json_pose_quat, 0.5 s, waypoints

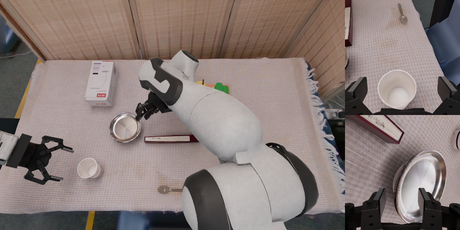R 570 98 84, -37 53 -76, -49 58 65, 40. L 335 309 178, -7 -73 -68, -99 11 -1, 85. Camera 238 -72 873, 41 6 -91, 9 -100 -2
{"right": {"position": [0.570, 0.098, 0.084], "rotation": [0.092, 0.311, -0.885, -0.334], "gripper": 0.040}, "left": {"position": [0.335, 0.309, 0.178], "rotation": [0.295, 0.610, -0.682, 0.274], "gripper": 0.085}}

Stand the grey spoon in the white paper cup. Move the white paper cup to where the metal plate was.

{"right": {"position": [0.416, 0.028, 0.095], "rotation": [0.047, 0.552, -0.819, -0.149]}, "left": {"position": [0.355, 0.341, 0.106], "rotation": [0.415, 0.537, -0.650, 0.343]}}
